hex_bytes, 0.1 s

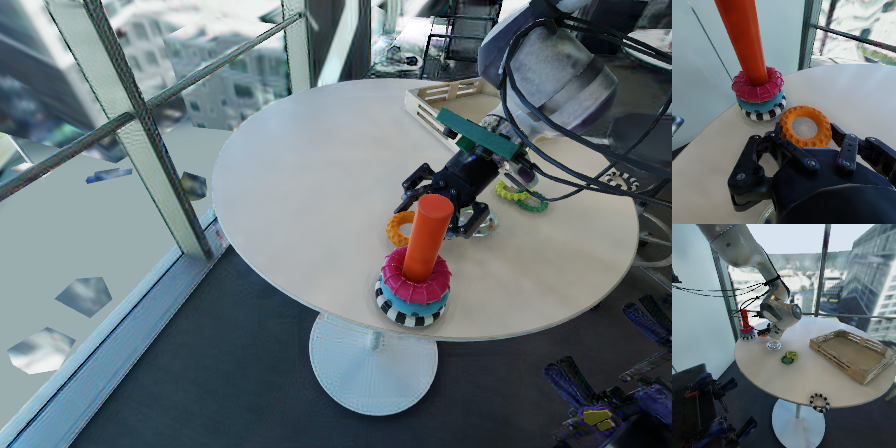R 131 406 384, -68 59 -44, -54 1 84, 84. Camera 438, 0 71 70, 100 0 0

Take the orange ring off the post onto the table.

7E08008188008008007E3
